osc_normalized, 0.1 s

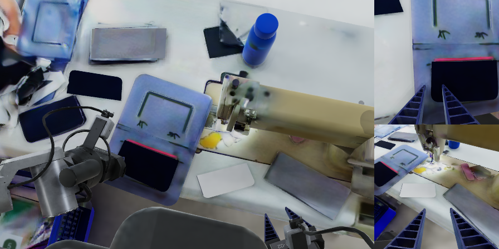R 208 -199 111, 71 41 -56, 50 -87 0, 45. L 266 187 21, 39 -22 -89, -16 -97 17, 31. Camera 139 -15 1134, 21 5 -98, 21 -98 0

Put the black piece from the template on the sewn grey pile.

[0.000, 0.000, 0.000, 0.000, 0.000, 0.000, 0.14, -0.005, -0.003, -0.003, 0.000, 0.000, 0.000, 1.00]
